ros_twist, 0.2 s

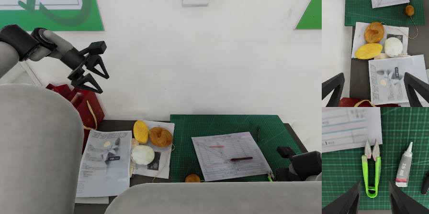R 274 -383 45, 17 -2 -99, -3 -100 1, 37. L 504 262 352, -2 -57 -82, -100 3 0, 79. Base. Camera 62 58 678, 70 1 -71, 0 -100 -2

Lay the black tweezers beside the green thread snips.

right_twist: {linear: {x: 0.117, y: -0.021, z: 0.081}, angular: {x: -0.05, y: -0.19, z: -0.08}}
right_gripper: {position: 0.038}
left_twist: {linear: {x: 0.000, y: 0.000, z: 0.009}, angular: {x: 0.00, y: 0.00, z: 0.00}}
left_gripper: {position: 0.078}
cmd_vel: {linear: {x: 0.000, y: 0.000}, angular: {z: 0.00}}
